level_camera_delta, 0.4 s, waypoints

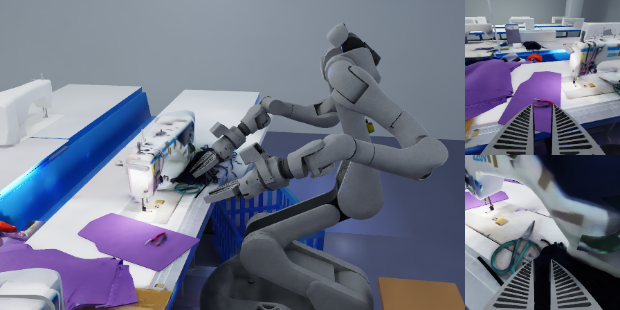R -145 769 1909, -74 59 -32, -39 0 92, 24. L -60 628 1376, -83 47 31, 35 0 94, 29. Camera 810, 0 34 94, 100 0 0

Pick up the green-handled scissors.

R466513487502500494502 L500500500500500500501
